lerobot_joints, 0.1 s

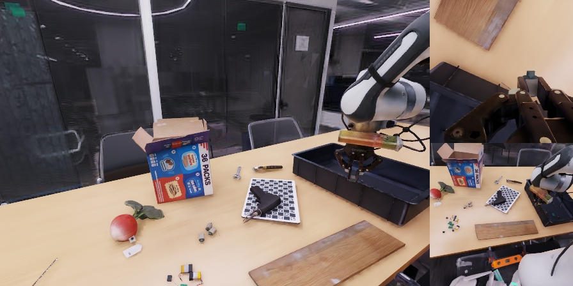R joints -23 3 -5 -140 -2 145 37, 431 -233 158, 1 -2 -100, 90 44 0, 18. Camera 106 480 506, 83 -46 -32, -49 -87 -2
{"j1.pos": -22.6, "j2.pos": 2.7, "j3.pos": -5.4, "j4.pos": -140.0, "j5.pos": -1.8, "j6.pos": 144.8, "j7.pos": 36.6, "grip.pos": 20}

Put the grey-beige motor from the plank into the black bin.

{"j1.pos": -25.1, "j2.pos": 10.1, "j3.pos": -7.4, "j4.pos": -130.7, "j5.pos": 1.0, "j6.pos": 142.0, "j7.pos": 33.6, "grip.pos": 0}
